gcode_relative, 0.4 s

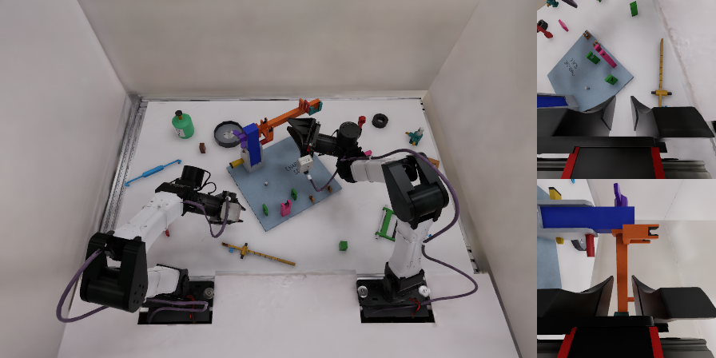R 450 -23 197, 30 95 0, 0 0 100, 35. L 204 127 97, -3 -87 -49, -95 18 -26, 32. Camera -169 41 950, 50 1 -87, -1 -100 -1

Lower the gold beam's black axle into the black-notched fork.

T1 G91 G1 X0.0 Y0.0 Z0.0 A0.0 B0.0 C0.0 S35.1
T2 G91 G1 X-30.6 Y1.5 Z-21.0 A1.9 B7.4 C-1.8 S32.1
